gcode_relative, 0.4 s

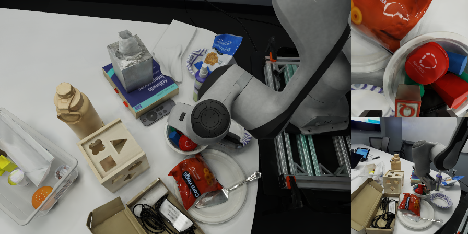R 343 132 127, -5 -33 -94, 93 -36 8, 45. Camera 410 420 777, 2 -45 -89, -100 -5 1

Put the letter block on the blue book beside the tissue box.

G91 G1 X-0.3 Y-0.4 Z-0.1 A0.0 B0.0 C0.0 S44.9
